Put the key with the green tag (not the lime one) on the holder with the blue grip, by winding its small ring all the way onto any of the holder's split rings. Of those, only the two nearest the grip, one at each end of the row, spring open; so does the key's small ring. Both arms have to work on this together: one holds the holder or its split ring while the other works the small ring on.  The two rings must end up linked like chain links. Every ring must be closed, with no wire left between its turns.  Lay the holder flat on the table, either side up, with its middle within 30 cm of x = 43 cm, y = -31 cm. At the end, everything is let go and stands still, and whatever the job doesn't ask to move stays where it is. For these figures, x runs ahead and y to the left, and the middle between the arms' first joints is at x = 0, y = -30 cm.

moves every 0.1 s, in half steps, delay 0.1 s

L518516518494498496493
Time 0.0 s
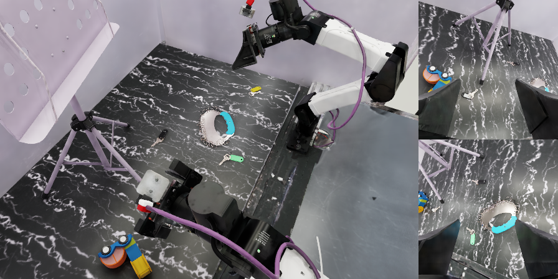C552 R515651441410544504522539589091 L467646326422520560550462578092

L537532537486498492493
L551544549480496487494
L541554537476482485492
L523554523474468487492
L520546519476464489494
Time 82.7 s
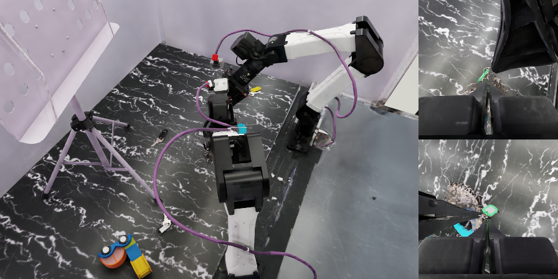C552 R511688429436576486513528595002 L511691427516534593598481490002

R505506520512506494500 L488502494498496512500
R505506520512506494500 L488502494498494508500
R503506520512506496499 L488502494498494506500
R503506520512506496500 L488502494496494506500
R503506520510506496500 L486502492496494506500
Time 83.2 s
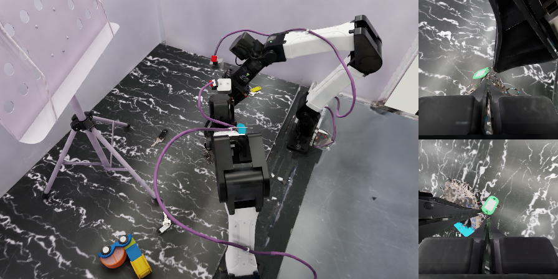C552 R512689429438577487513527595002 L511691427516534593598487488002

R503506520510506496500 L486502494496494504500
R503506520510506496500 L486502494496492504500
R503506520510506496500 L486502494496492504500
R503506520510506496500 L486502494496492504500
R503506520510506496500 L486502492496492504500
R503506520510506496500 L486502492496492504500
R502506516510504492500 L488502492498494512500
R502506512510504486500 L488502492498496518500
R500506508510502482500 L490502492499498526500
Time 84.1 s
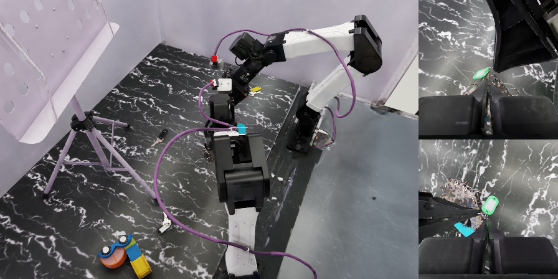C552 R512689429438578487513527595002 L511691427516534593598488487002

R500506502509500480500 L492502492499500530500
R502506498507500480500 L494500492499500532500
R502504496505500480500 L496500492499502532500
R502502494505498480500 L496498492499502532500
R504502494503498480500 L498498490499502530500
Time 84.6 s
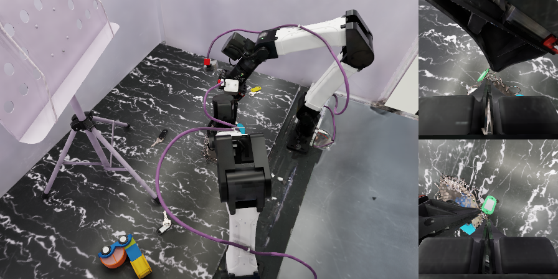C552 R511689429448585488515523596002 L510691427513535593599504484002

R506504492503498478500 L500498490501504530500
R508504490501496478499 L504498490501504530500
R508506492501496476500 L504498492501506532500
R508508494501496476500 L506496494501506536500
R508508494501494476500 L506494494503508538500
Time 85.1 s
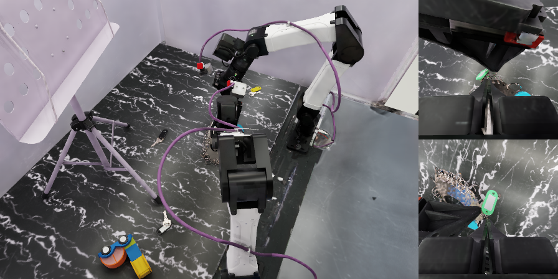C552 R510690428458590487515521597002 L510692426511537592596519481002

R510510494499494474500 L510494494503508538500
R512512494499494474500 L512494496505510538500
R512510494501494474500 L512492496505510538500
R510510494501494474500 L512490498505510536500
R510512494501492472500 L514488498507510536500
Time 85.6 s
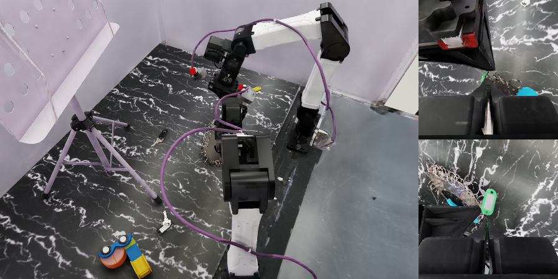C552 R510691427472595485515520597002 L510693426507539592588542476002

R512512496501492470500 L514488500507510534500
R514512496501492470500 L518488500509512532500
R516512496501492468500 L520486503509512532500
R516512498503492468500 L520484505509512530500
R516514498503492468500 L522484507509512530500
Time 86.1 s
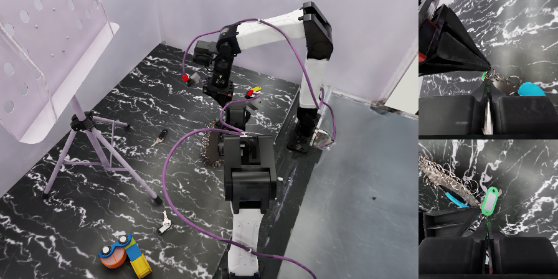C552 R509692426487597482513520597002 L509694425503540592576559472002

R518514500503492468500 L524486507509512528500
R518514500503492472500 L526486509511514528500
R518514500505494476500 L526486509511514528500
R518514502505494480500 L526486509511514530500
R516514502504496482500 L526486511513514530500
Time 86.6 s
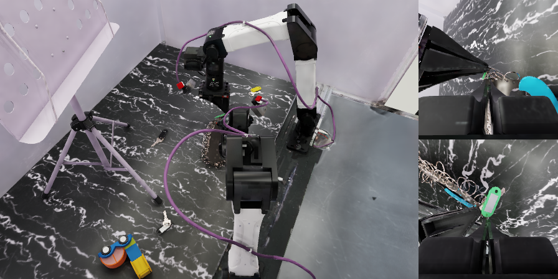C552 R509693425500598480512520597002 L509694424502540592563570468002

R516516502504496482500 L524486513513514530500
R514518502504496482499 L524486513513512530500
R512518500506494482500 L522486511513512530500
R510516500506494482500 L522484511513512530500
R510514500506494486500 L522482511513510520500
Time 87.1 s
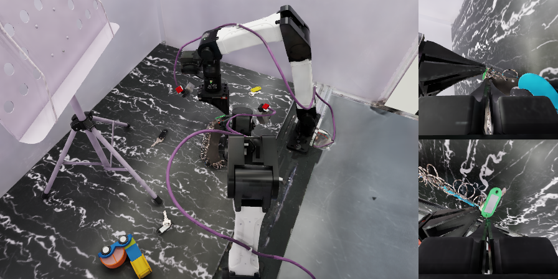C552 R510694424508598480512519597002 L510695424500540592545582464002

R512512502504496490500 L522480513514508512500
R512510504504498492500 L522478515514506504500
R512508504504498492500 L522476515514506500500
R512508502504498492500 L522476515514504498500
R512508502504498492500 L522476513514504498500
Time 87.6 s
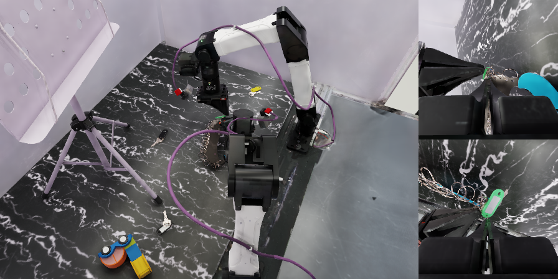C552 R510695424510598480511518598002 L510696424499540592538585463002

R510508502504498494500 L520476513514504498500
R506508502 L516476510512504498500
R500506500 L510476510512502498500
R498506500 L506480508510502498500
R496506498 L504480508508502498500
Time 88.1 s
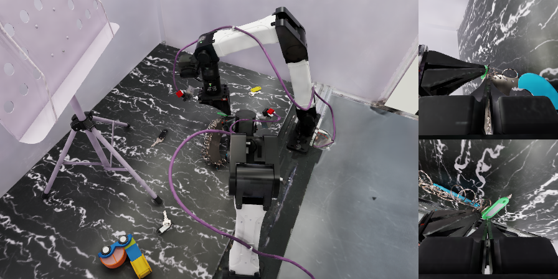C552 R512695425514597483511516598002 L512695424500538593537586465002

R496506498 L504480506506502498500
R496506498 L504482506506502498500
R496506498 L504482506506502498500
R496506498 L504482506506502498500
R496504498 L504482506506500498500
R494504498 L502482506506500498500
R494504498 L502482506506500498500
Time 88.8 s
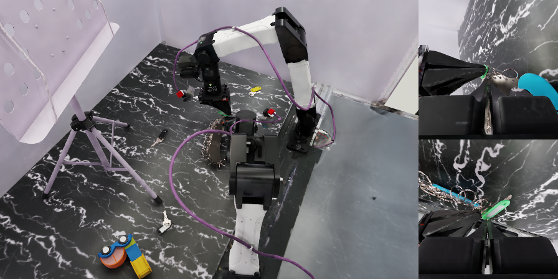C552 R512696425515597483511516598002 L512696424500537593537586465002

R494504498 L500482506506500498500
R494504498 L500482506
R494502498 L500482506
R494502500 L500482506
R494502500 L500482506
R494502500 L500482506
R494502500 L500482506
R494502498 L500482506
R494502500 L500482506
R494502500 L500482506
R494502500 L500482506
R494502500 L500484506
R494502500 L500484506
R494502500 L500484506
R494502500 L500484506
R494502498 L500484506
R494502500 L500484506
R494502500 L500484506
R494502500 L500484506
R494502500 L500484506
R494502500 L500484506
R494502500 L500484506
R492502500 L500484506
R494502500 L500484506
R492502500 L500486506
R492502498 L500486504
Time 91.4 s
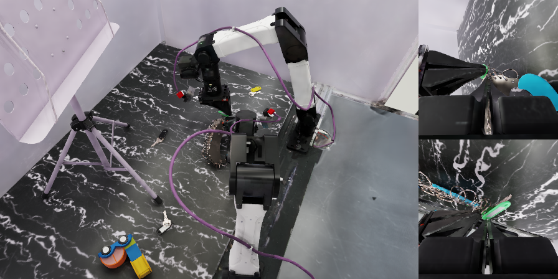C552 R512696425515597483511516598002 L513696424501537593538586465002

R492502498 L500486504
R492502498 L500486504
R492502498 L500486504
R492502498 L500486504
R492502498 L500486504
R494502498 L500486504
R492502498 L500486504
R492502498 L500486504
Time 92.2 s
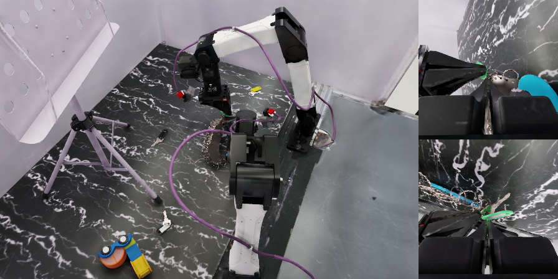C552 R512696425515597483511515598002 L513696424501538593538586465002

R492502498 L500488504
R492502498 L500486504
R492502498 L500488504
R492502498 L500488504
R490496500 L500488504
R488492500 L500488504
R484488502 L500488504
R482482504 L500488504
R480480503 L500490502
R478480501 L500494500
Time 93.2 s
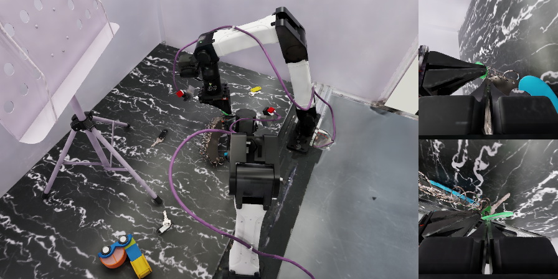C552 R512695426515598484510514598002 L513695425501537593538586466002

R480486501496502504514
R482490500496502504512 L504504498
R482492500496502506510 L504506498
R472492493494504510500 L516522496494506498500
R464492491492506516500 L530542495488512498500
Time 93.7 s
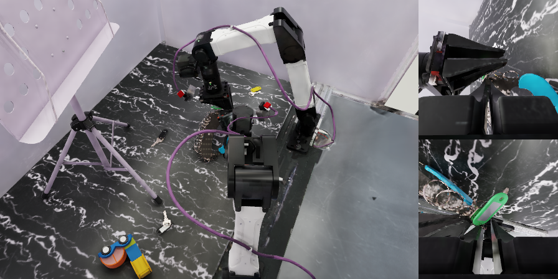C552 R514694427521597487510511599013 L507688426494530595538589475002

R464492491492506516500 L534546493486512498500
R464492491492504516500 L532546493486512498500
R464492489492504516500 L532544493486512498500
R468494489494504514500 L530544493486512498500
R472496491494504512500 L528544493486510498500
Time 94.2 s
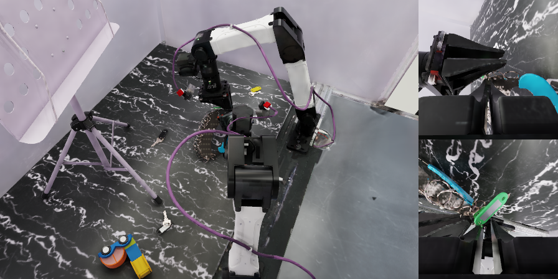C552 R513693427520597485511513599013 L507688426494529595538589475002

R476490493496502510500 L528544493486510498500
R478484497496502510500 L524542495488510498500
R482478502498502508500 L520538495490508498500
R486474504 L512532494492506498500
R500478504500502508500 L496524494492496486500
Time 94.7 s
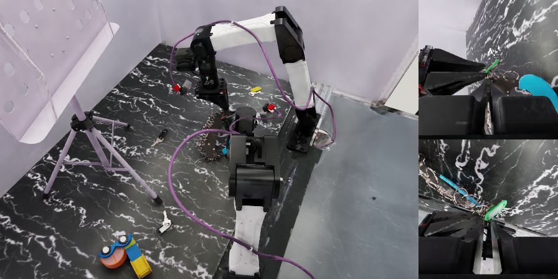C552 R509690427515598483511515598012 L511690426499532595538588471002

R526480507502504506500 L456526491489480478500
R540484507504504510500 L438526488485470468500
R548480507504506514500 L434524490483468462500
R544474509505508520500 L434520490483466458500
R540476511505508522500 L436512492485466458500
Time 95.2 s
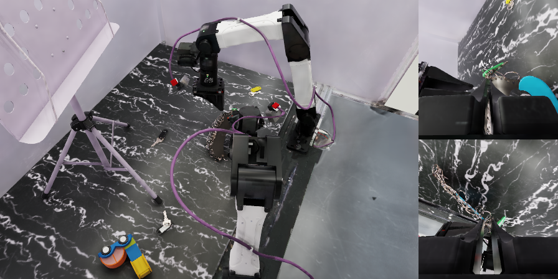C552 R505689426501598480509520598012 L519690427511531595546583468002

R538484509505508520500 L436508490485466456500
R536490509506510518500 L436504490485466456500
R534494509506510518500 L434500490485464456500
R534494509505510520500 L434496490487464456500
R534496509505512520500 L434492490487464456500
